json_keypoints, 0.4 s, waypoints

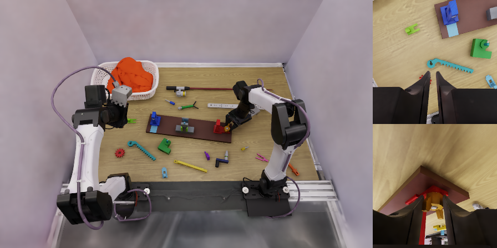R 306 -180 38, -4 9 -100, -85 -53 -1, 29. L 250 293 211, 59 -25 -77, -40 -92 0, 10. Camera -183 49 938, 49 -1 -87, -1 -100 1
{"right": {"points": [311.0, -190.5, 157.0, 326.7, -167.4, 37.8, 285.5, -193.1, 37.3]}, "left": {"points": [178.6, 323.3, 303.0, 243.6, 279.0, 211.2, 255.5, 306.6, 211.2]}}

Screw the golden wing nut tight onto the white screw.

{"right": {"points": [311.2, -190.8, 157.0, 334.1, -162.6, 37.9, 278.2, -197.8, 37.2]}, "left": {"points": [179.5, 323.4, 303.5, 241.1, 271.5, 211.6, 259.3, 314.2, 211.4]}}
